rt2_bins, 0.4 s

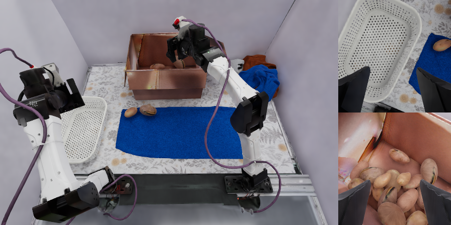R 549 12 293, 74 59 -33, 62 -78 0, 69. L 249 411 303, 68 29 -68, 39 -92 0, 69. Camera -126 23 852, 51 2 -86, 0 -100 -2

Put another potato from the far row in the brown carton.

0 128 128 128 128 128 128 63 128 128 128 128 128 128 64
